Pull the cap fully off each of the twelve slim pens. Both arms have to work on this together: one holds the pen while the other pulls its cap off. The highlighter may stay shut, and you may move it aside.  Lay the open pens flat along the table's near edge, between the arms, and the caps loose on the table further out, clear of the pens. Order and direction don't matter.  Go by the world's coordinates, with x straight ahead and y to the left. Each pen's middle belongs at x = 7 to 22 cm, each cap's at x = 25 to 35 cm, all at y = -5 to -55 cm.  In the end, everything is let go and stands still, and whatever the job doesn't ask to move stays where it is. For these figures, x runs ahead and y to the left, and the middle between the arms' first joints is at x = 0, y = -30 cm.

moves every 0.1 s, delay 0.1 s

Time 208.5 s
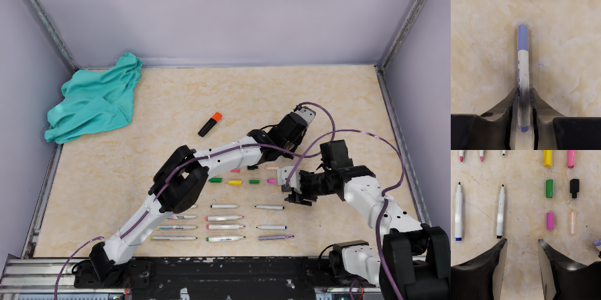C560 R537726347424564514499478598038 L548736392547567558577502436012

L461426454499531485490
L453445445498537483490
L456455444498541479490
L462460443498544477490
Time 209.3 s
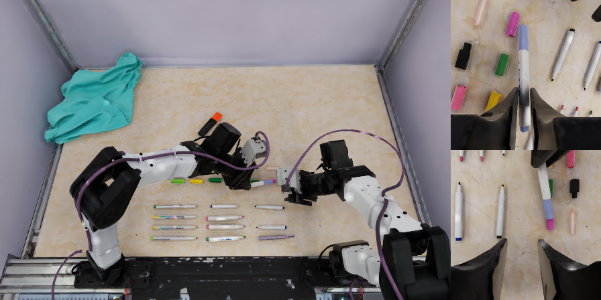C560 R537726347424564514499478598038 L514731356570571504531475408012

R492500500 L497479481506523481490
R481500500 L504476493507515484490
R472500500 L508472501508510485490
R466500501 L511468508509506486490
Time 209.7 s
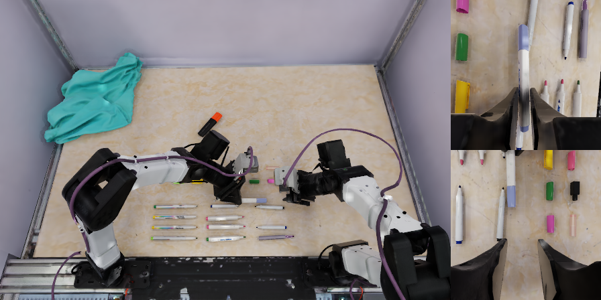C560 R534725346424564513498478598038 L508734345574565483507468406012

R465502502500503501500 L511468510509504487490
R472504503500505501500 L511469511509503487490
R478506503499505500500 L510469512508502487490
R489509502498505500500 L510471511508502489490
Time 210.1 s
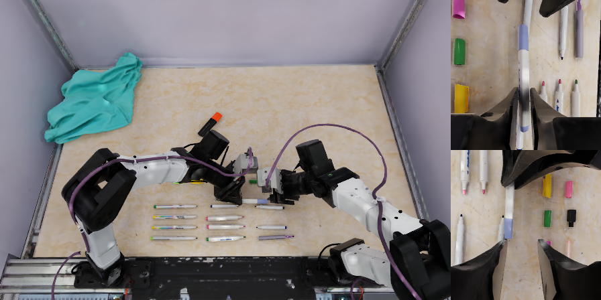C560 R524723346423563513496476597038 L509732345576562482503469405012

R495510501498504499500 L507479507506501492490
R499509500498503499500 L505490503503501496490
R499509498 L502499501
R499509497 L500503499
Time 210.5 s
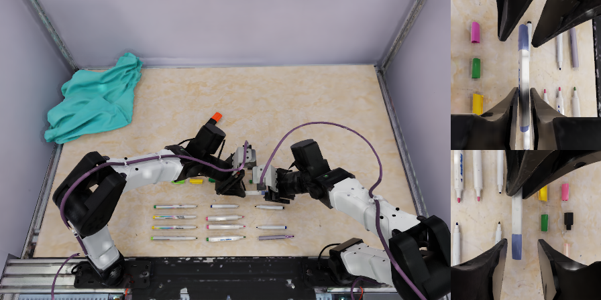C560 R522724348424563515500477597038 L511725347582556485499476403012

R499509497 L499504499
R499508497 L499504499
R500506497 L499504499
R500502499 L499504500
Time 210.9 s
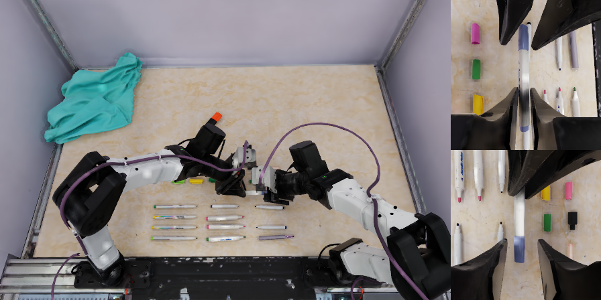C560 R522725347424564514500478598038 L511725347582556485499476403012

L499504499
L499504499
L499504500
L499504500
L499504500
L499504499
L499503500
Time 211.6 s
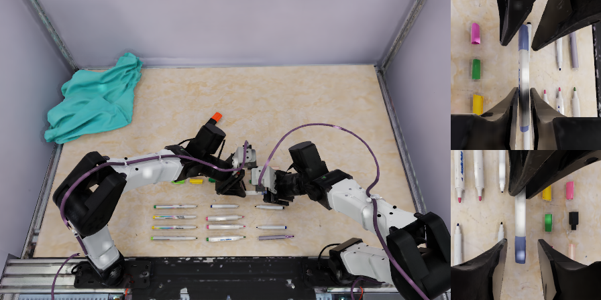C560 R522726347424564515500478598038 L511725347582556485499476403012

L499502500
hold
hold
hold
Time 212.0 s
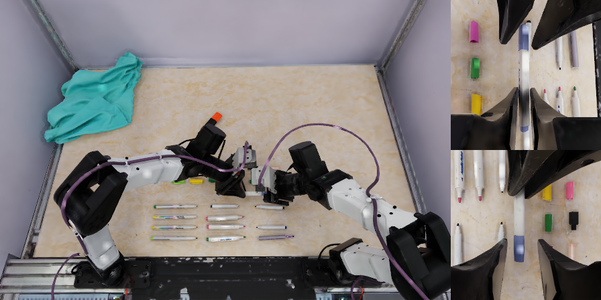C560 R522726347424564515500478598038 L511726347581556485499475403012

hold
R501501497500500500490
R502501495500500500490
R502501495500500500464
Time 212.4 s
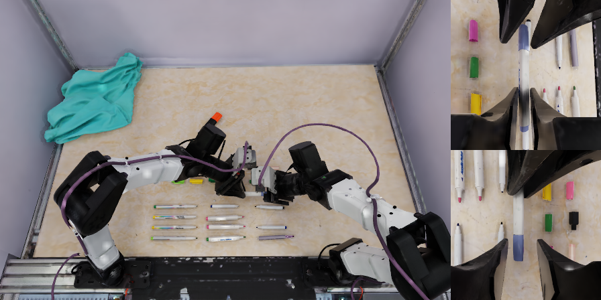C560 R522726347425564514500478598033 L511726347581557485499475403012

R501499497501500501471
R500498499501500501482
R500498499501500501490
R500498499501500501490
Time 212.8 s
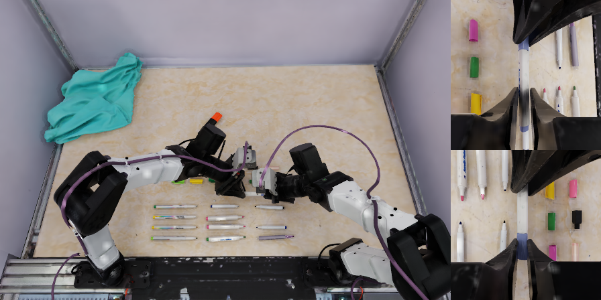C560 R522727346425564514500478598011 L511726347581557485499475403012

R500498499501500501490
R507498499 L493500501
R515498499 L486500501
R522498499 L477501501
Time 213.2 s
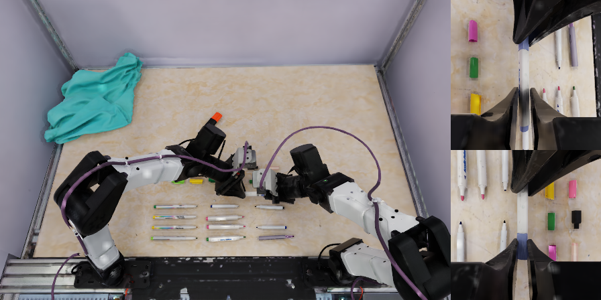C560 R523726346424563515500477597011 L511726347581556484499475403012

R527499498 L468503500
R533503496498500497490 L457506498498498503490
R540507495496501494490 L449511497497497506490
R541514496493504490490 L454516493495496509490
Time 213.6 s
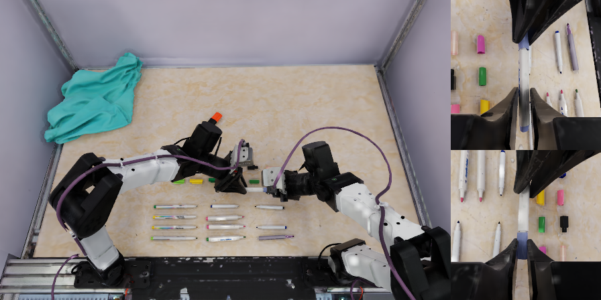C560 R526722347419556515499473596011 L509722348584551486495480402012

R528510498493501492490 L475509489497498506490
R513502506493497496490 L512497482504502501490
R511498516493497498490 L531493477508503499490
R513496525491498500490 L544493475511502498490
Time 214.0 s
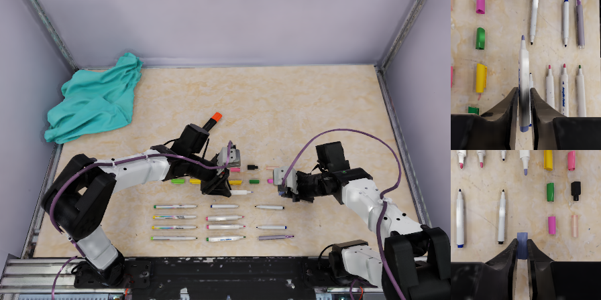C560 R535726347424564514502481598011 L502727347580558487501476403012

R513495526490497501490 L550493478513500497490
R512497526488497503490 L553496482514498497490
R512499525487496503490 L554502486514496497490
R510508520488496504490 L549510491512495497490
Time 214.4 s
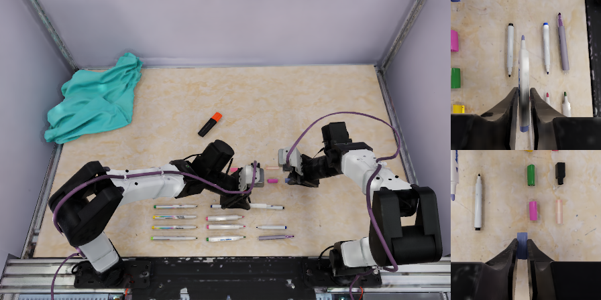C560 R541727358426567509503490599011 L516727337579560488495487401012

R508515515489497504490 L545513497511495496490
R505518507491497505490 L535510503510495495490
R502517504493498505490 L529507506508495494490
R499513504497498505490 L522504508506496493490
